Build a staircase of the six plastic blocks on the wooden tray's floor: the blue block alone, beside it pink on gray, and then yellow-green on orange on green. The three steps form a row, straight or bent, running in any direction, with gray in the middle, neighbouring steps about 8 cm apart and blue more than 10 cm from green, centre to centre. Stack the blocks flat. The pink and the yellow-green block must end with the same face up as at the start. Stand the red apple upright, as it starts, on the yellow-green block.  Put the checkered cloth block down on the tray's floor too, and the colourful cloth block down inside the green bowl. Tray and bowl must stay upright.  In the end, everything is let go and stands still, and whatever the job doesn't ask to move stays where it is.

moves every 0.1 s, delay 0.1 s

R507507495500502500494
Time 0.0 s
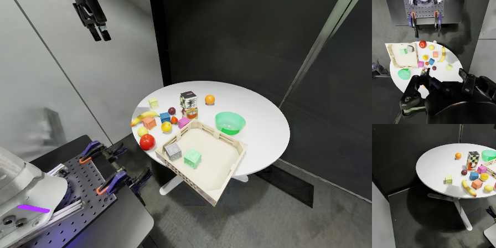C541 R426514376511599504425506565089e367441265

R514514490500504500494
R530529479501510501500
R543541470502516501500
R555553461502523502500
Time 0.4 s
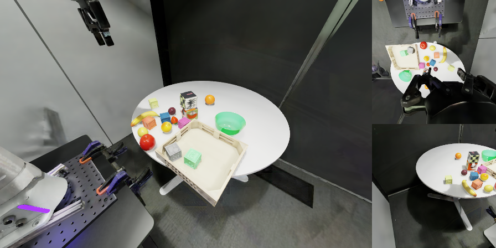C541 R434522371509600503431504573082e368441267

R560559456502528502500
R562562455502533502500
R562563455502536502500
R561562455501539502500
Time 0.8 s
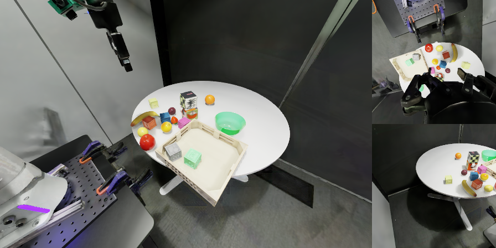C541 R451538359506600503454500589082e371440270

R561562456501540502500
R561562457500541502500
R562563457500541502500
R563563457500540502500
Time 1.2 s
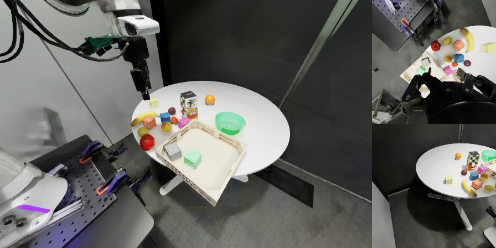C541 R469556345504600502494498600082e381438279

R564564457499539502500
R565564458499537503500
R567563460499534503500
R563564464498529502500
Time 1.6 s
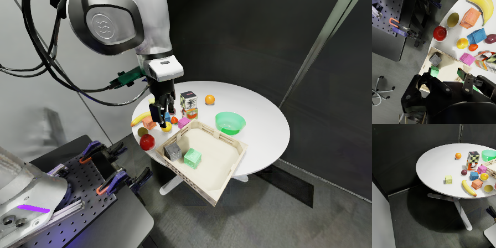C541 R486575331502600501532498595082e399440287

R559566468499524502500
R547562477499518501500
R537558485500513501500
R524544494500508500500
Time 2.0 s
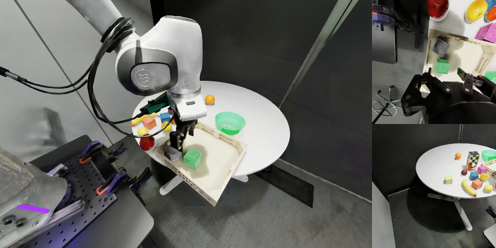C541 R500593321500600500550500586082e418447294

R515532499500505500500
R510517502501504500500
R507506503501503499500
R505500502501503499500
